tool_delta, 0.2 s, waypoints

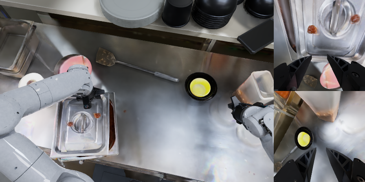R 416 869 291, 2 89 46, 46 39 -80, 29. L -225 931 375, -4 99 12, -99 -3 -13, 55. Camera 1081, 0 91 41, 100 0 0

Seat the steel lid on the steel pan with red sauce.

R500500500500500500501 L556531495501516505501
